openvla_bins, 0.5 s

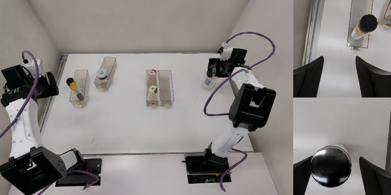R 396 -142 939, -7 -27 96, 100 -4 6, 88. L -445 -35 744, -16 -29 94, 98 -17 11, 64. Camera 849, 1 -52 -85

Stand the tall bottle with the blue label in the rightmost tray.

128 128 129 129 127 127 181 128 128 128 128 128 128 169
